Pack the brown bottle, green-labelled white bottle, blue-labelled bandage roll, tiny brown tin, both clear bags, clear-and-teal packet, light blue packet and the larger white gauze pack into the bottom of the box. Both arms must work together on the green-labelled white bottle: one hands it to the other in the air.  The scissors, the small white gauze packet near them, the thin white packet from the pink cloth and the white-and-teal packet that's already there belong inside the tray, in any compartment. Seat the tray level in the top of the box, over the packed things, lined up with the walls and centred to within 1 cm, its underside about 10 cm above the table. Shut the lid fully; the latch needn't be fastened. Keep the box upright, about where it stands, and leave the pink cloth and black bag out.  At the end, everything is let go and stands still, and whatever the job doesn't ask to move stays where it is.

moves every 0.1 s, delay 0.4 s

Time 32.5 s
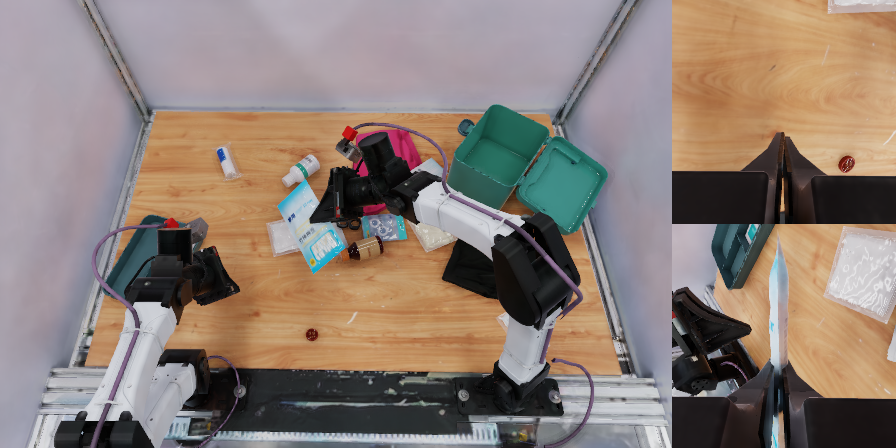C560 R484707370416551520555577533004 L441730342529580553588456517000

R543511519498513488497 L511501507498499502540
R543507519499513488497 L522501514496498504540
R547504523499514487497 L530501521495497507540
R540503521500512489497 L518501522497494507540
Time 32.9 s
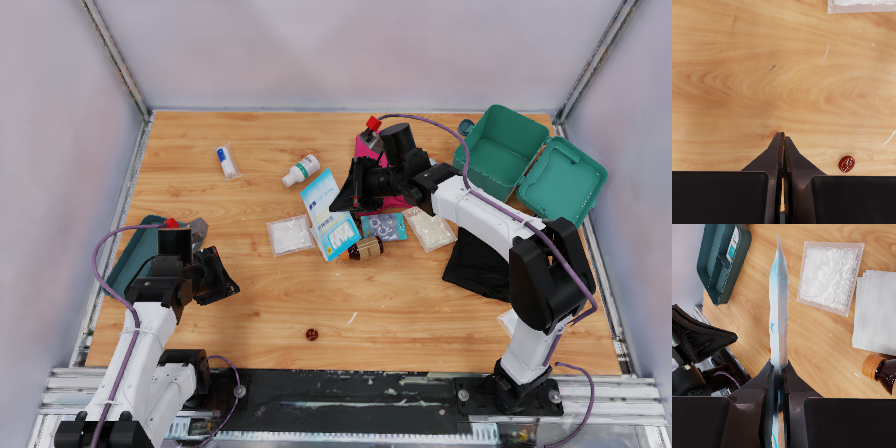C560 R494706376422556529563574526004 L441730342529580553588456517000

R542500523501513489497 L514500526499490508538
R543501522500513489497 L513500528499488508525
R548500524500514488497 L522498530499490509500
R541501521500512489497 L517499525500492507500
